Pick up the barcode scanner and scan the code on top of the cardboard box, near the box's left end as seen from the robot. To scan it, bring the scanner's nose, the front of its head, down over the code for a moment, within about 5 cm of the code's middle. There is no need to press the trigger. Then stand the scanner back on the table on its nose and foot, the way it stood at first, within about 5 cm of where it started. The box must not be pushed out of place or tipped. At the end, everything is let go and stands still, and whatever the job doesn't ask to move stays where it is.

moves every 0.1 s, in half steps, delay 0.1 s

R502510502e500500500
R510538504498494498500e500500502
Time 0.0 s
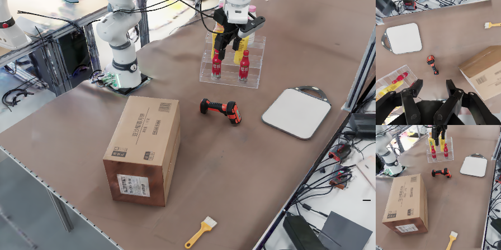C544 R539687542496599511429504430063e448619608

R518580509496488498500e500498506
R525626519494480496500e500498510
R524666533492472496500e501498512
R514690545490466496500e499496516
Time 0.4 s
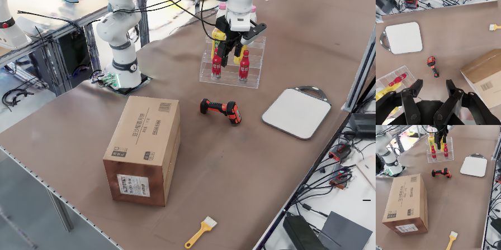C544 R544701544497600509434505425063e449619608

R499698560488462497500e495494518
R483694569488460497500e491492520
R469676575488460495500e487490523
R459648574490464494500e483488521
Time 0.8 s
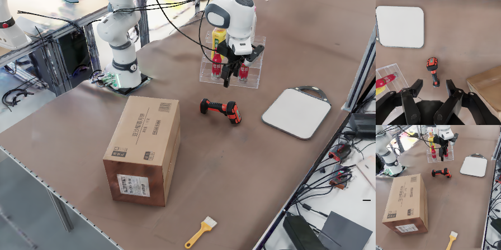C544 R545732554497600504448502415063e451620609

R457614564492468494500e481488519
R462570546494476494500e479488517
R473530523494484494500e477488515
R482502509494490496500
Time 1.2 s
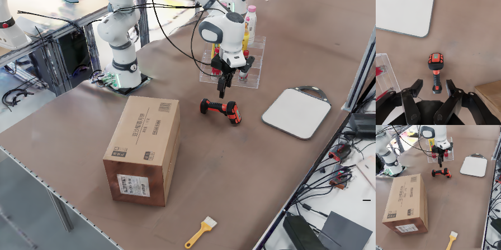C544 R541748562498600502458501409063e452620611

R486486503494494496500
R488484501496494496500
R490486500496496496500
R490488500496496498500
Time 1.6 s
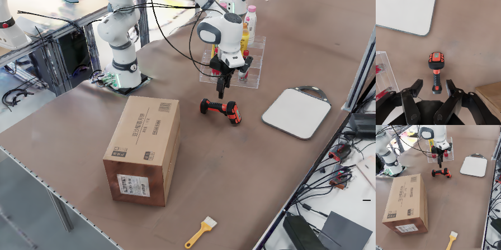C544 R541748562499600501460501409063e451619611

R490492500
R492494502
R496498500
hold
